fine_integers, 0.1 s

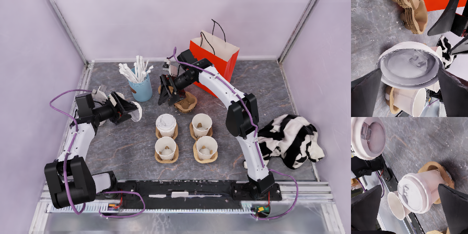R 351 78 168, -17 80 -58, 46 -46 -76, 85. L 302 224 168, 63 -65 -42, 2 -53 85, 80. Camera -172 4 953, 49 3 -87, 1 -100 -3
35083,7820,16842,-20991,-6126,-872,8482,30246,22357,16834,20355,4165,7139,7993

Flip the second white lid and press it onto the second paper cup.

37312,9142,17924,-18736,-5142,-448,8580,34035,18646,17755,17480,3135,8823,8250
